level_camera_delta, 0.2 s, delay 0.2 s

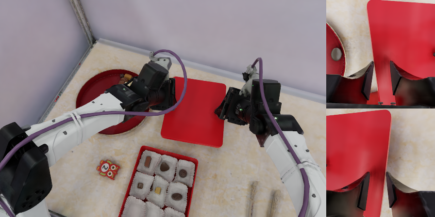R 199 628 316, -21 71 67, 93 36 -9, 36. L 21 627 352, 45 70 55, 89 -34 -29, 35. Camera 750, 0 89 46, 100 0 0

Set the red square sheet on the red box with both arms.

R455465452507496505498 L491468444503505491499
